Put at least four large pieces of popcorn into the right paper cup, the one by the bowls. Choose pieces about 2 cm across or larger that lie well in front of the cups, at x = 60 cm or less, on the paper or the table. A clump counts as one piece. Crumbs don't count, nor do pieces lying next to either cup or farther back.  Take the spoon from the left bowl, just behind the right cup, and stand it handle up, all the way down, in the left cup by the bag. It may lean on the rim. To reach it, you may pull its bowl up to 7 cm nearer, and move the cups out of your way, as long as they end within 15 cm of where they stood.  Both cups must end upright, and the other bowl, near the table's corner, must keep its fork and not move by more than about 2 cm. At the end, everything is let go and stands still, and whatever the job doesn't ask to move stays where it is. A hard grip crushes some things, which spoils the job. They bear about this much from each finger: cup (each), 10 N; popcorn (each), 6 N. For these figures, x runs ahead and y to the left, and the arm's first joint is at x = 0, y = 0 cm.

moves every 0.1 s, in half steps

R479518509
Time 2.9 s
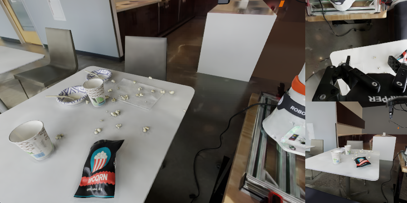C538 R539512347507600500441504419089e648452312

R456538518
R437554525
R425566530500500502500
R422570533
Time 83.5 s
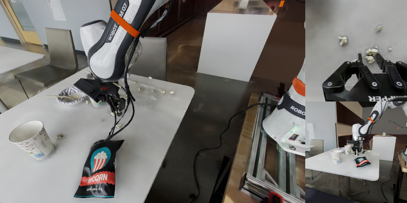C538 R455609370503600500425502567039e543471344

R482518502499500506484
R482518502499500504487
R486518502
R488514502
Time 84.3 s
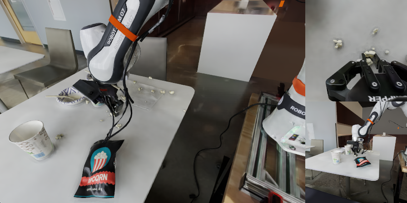C538 R453611371500600500426500567024e542473345

R504502497
R504502497
R504482497
R504462497
R504462497
R504464497
R508466497
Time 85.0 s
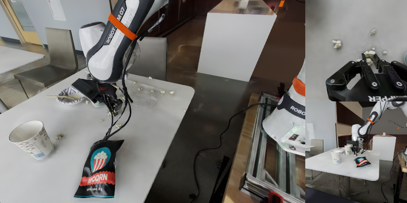C538 R452610371500600500426500567024e542473345

R510468497
R512470496
R512470496
R514474496
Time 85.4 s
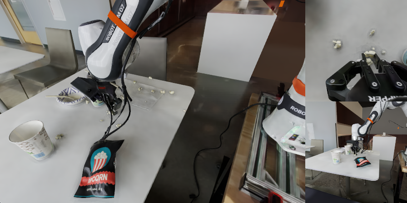C538 R451608371500600500426500567024e543472345

R514480496
R514490498
R512498500
R508504501
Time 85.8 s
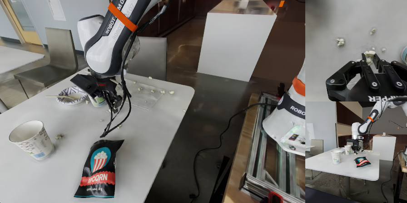C538 R453606371501600499426501567024e544470345

R504504499
hold
R496502499
R496500499
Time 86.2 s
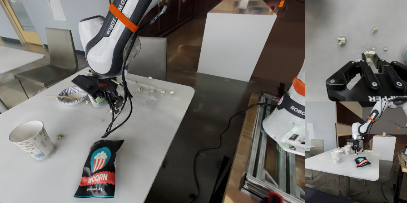C538 R453606370501600499425501567024e544470345

R496500501
R496500501
R496500503
R496502503
R496502503
R496502501
R496502501
R496458501
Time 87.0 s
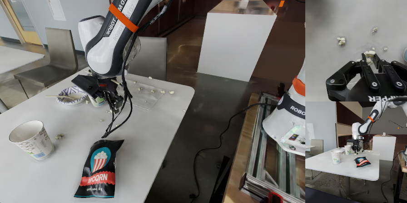C538 R453606370501600500425501567024e545469345

R496416501
R498376500
R506352497
R508346501
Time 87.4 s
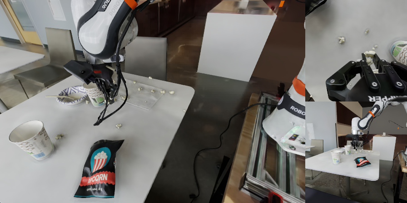C538 R451590370498600499425499567024e549464344

R507350507
R488392528503500495500
R464432549505500495500
R452468561507500493500
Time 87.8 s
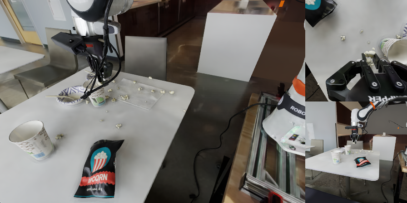C538 R448572372497600498426499567024e555458344

R439496571507500491500
R430514576505498491500
R426522577505498493500
R438524563505498493500
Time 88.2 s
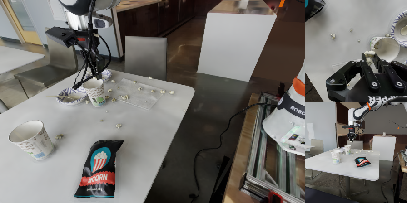C538 R441570379497600499426499567024e550463346

R447530552503500494500
R455532540503500494500
R460532536501500494500
R466530533501500494500
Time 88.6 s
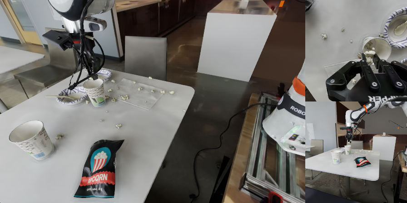C538 R434574385498600500426499567024e544470349

R472528530
R476524528
R479522525
R481522523
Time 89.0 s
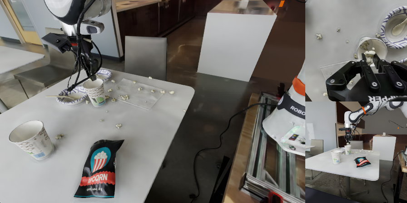C538 R431576388498600501426498567024e541475350

R481522523
R483520521
R488518516
R492514513
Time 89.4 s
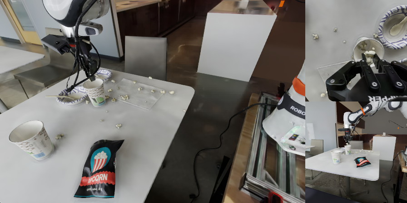C538 R429577389499600501426498567024e540478351

R495512511
R497510508
R499510508
R497510508
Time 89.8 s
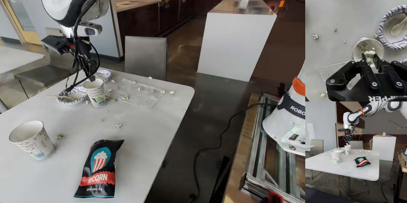C538 R429578390500600500426500567024e539479352

R497508508
R497504506
hold
hold
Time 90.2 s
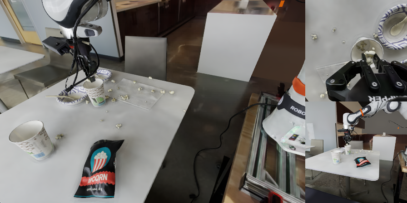C538 R429579390500600499426501567024e538481353

R502496500
R504498501
R504498501
R504498501
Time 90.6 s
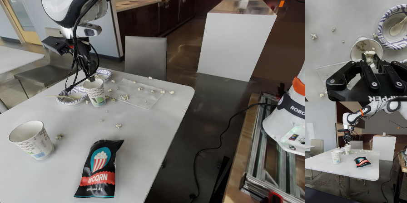C538 R428579391500600500426500567024e538481353

R504498499
R504498499
R504498497
R504498497
R504528499
R504558499
R502582502
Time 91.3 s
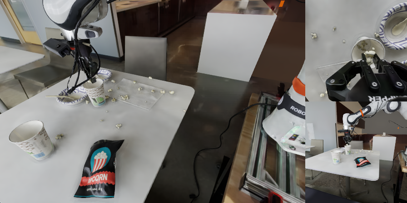C538 R430582390502600500425502567024e538482353

R496578503
R492564503
R490538503
R488518504501500506500
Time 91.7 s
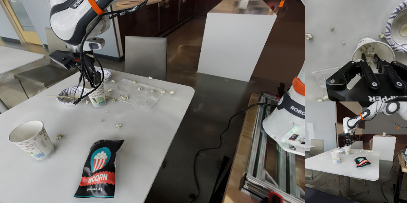C538 R430591390503600500425502567024e536485353

R488506504501500506506
R488504504501500506506
R488504504501500506500
R488504504501500506500
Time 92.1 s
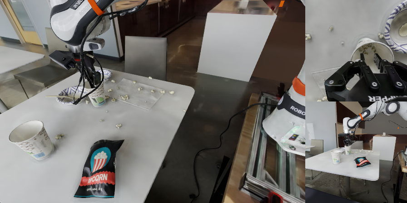C538 R430591391502600500425501567030e536486353

R492506501
R496506501
R500506500
R500504500
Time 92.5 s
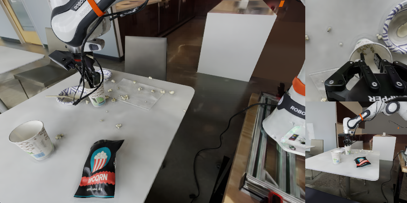C538 R429591391501600501425500567030e536486353

hold
hold
R500452498497506508500
R498404498496510517500
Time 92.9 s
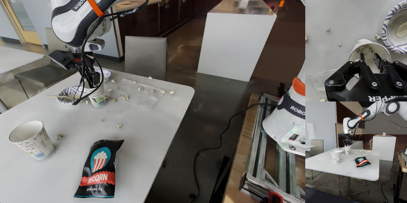C538 R428590392498600501426498567030e537485353

R482386498494520527494
R467382498491526536494
R449420499489530540500
R437462500487530540500
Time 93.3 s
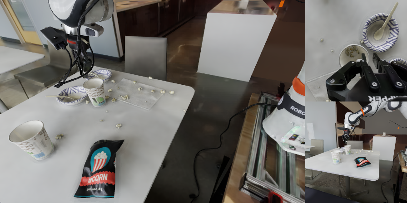C538 R419575394479598500434486574024e540477353

R455492498488524528500
R448514501488524528500
R432524505486526532500
R442520504490522528500
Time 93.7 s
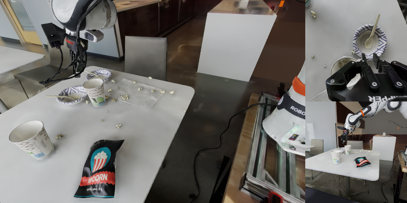C538 R412575394465594499444480580024e540478355

R438536506488522528500
R438540506488522528500
R436542507488520528500
R441540508487518526500
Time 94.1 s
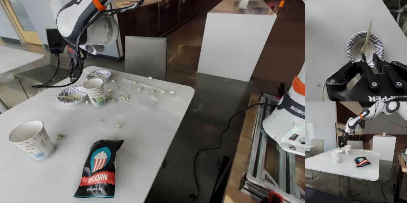C538 R404582395451587499456477587024e538484357

R446536507489514522500
R450528507491510519500
R456520506492506515500
R460514505494504513500
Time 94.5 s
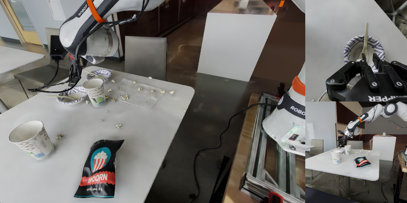C538 R400587396444583499464477590024e536490359

R464512503496504513500
R466510503496502513500
R468512502495502511500
R470512502495502511500
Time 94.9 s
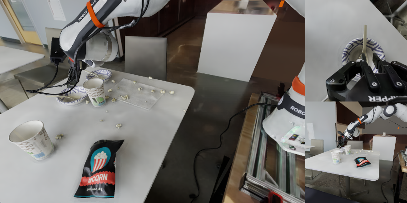C538 R397589396441581499467477591024e535493360

R472508504497502508500
R476504501497500506500
R480500501
R482498500
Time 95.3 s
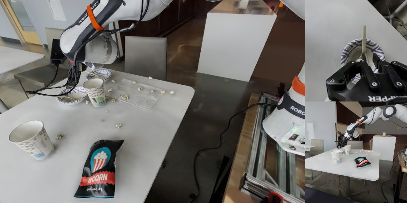C538 R396590397439580499468477592024e534496361

R484496500
R486498500
R488500498
R492502497
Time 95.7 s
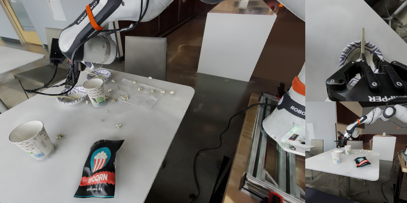C538 R394590397438578499468477592024e534497361

R496502499
hold
hold
R504500497
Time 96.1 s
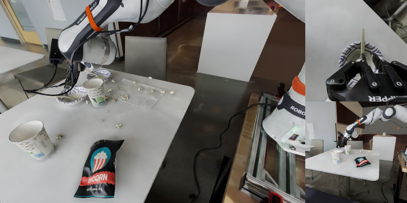C538 R394590397438578498468477592024e533498361

R504500497
R504500497
hold
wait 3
R486520498
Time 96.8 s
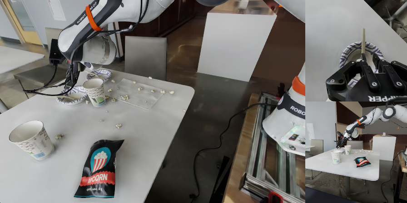C538 R394590397438579498468477592024e533499361

R471538498
R459550497
R460548501
R460548501502504502500
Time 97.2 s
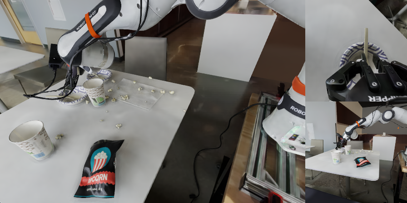C538 R391596396439579496466478591024e532505361

R464542503502506502500
R466536503502506502500
R470530504504506501500
R476522503504506501500
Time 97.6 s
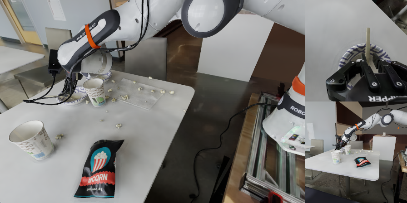C538 R388600396438578496467478592024e530514360

R478520503504506499500
R482520502
R482520504
R485522506
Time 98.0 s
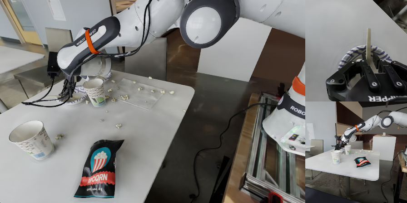C538 R386602395438578496467478592024e530519359

R487520506
R491516505
R493512505
R494508503
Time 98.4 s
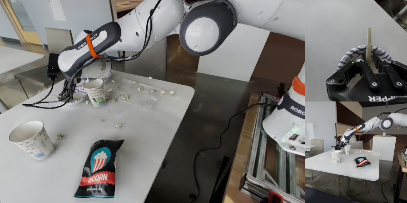C538 R385604396438578496467478592024e530523359

R494506503
R496506503
R496506503
R498506502
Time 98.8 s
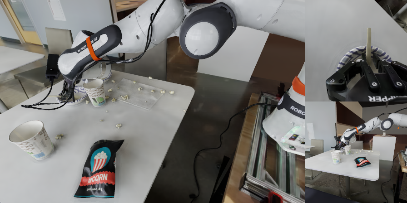C538 R384604396438579498468477592024e530524359

hold
hold
hold
hold
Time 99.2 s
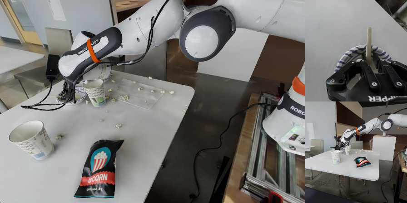C538 R384605396438579499469477592024e530525359

hold
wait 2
R502500500500498500476
R502500500500498500476
R502500500500498500479
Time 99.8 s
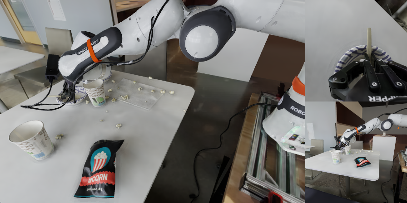C538 R384605396438579499469477592011e530525359

R502498500500498500489
R502500500500498500489
R502500500500498500489
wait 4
R508460497496498503490
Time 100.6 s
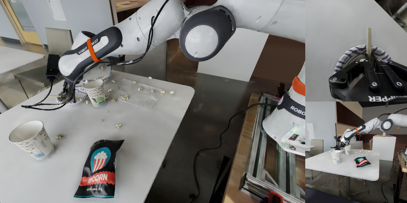C538 R384605396438579499468477592011e530525359

R513422494495498505490
R520386483491498509490
R526366468487496512490
R530368439482494517490
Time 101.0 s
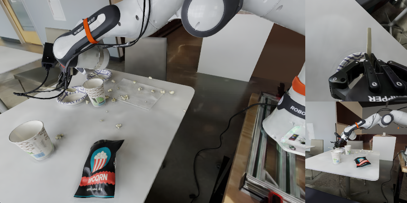C538 R383590394433574494467478592011e531511361

R535378418478492519490
R540392406479492521490
R541402404479492521490
R543414403479494523490
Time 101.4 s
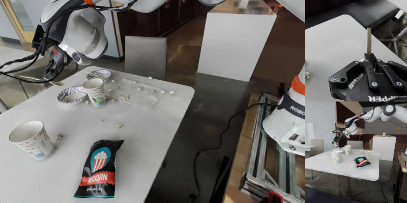C538 R384571378425563480463485592011e536495365

R542424405477494523490
R541446416478496519490
R538464424482498517490
R533484447486500512490
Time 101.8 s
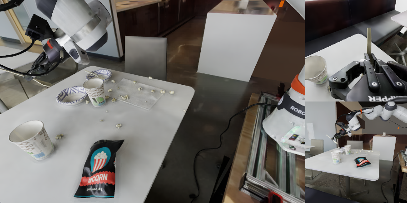C538 R387559361419550469459490590011e542488372

R527496448486502512490
R519506445484502512490
R513516460483504510490
R510524458483506510490
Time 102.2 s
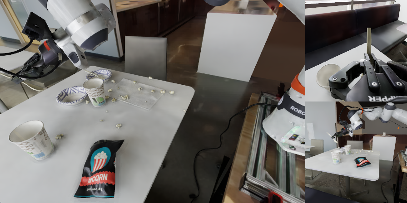C538 R390554348417541462455491589011e545491379

R508526455481506511490
R507528465481506509490
R507532461481506509490
R506534457479504509490
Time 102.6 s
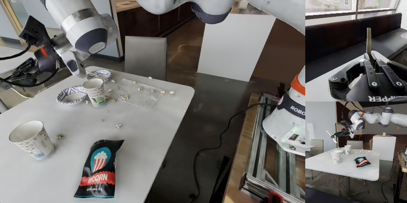C538 R391552337415531457453494588011e545502385

R503536465483504506490
R503548465483506506490
R504558469486506504490
R504562471486506502490
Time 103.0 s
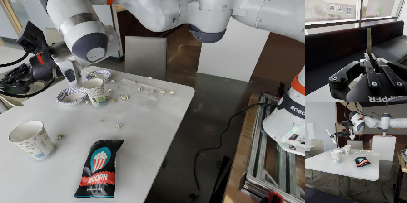C538 R392551327414522453451495587011e545516388

R504564485488506498490
R503566494491508495490
R502566498493508493490
R502566498495508493490
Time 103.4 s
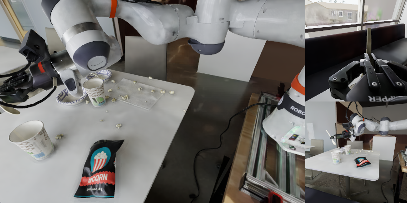C538 R392553323414518452451497587011e545524387

R502568498495508491490
R502570498497508490490
R500570498497508490490
R500570498497508490490
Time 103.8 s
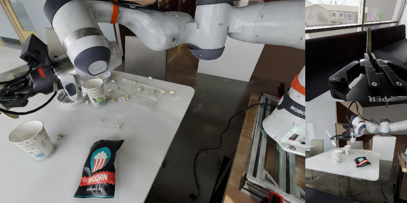C538 R393554321414516452451497587011e544529387

R500570498496508488490
R500568502496508488490
R501562506496508486490
R501558510494508485490
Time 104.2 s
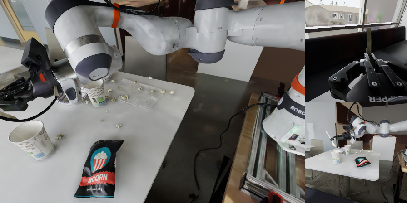C538 R392556319414515452450495587011e544532386

R502558512494508485490
R500560512494508485490
R500560514496508484490
R499554510496506486490
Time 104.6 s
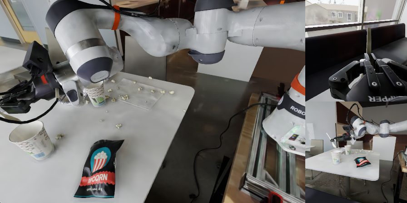C538 R393558320413517453452497587011e544532386

R499538506497506490490
R495518505497504494490
R494504503
R494498501
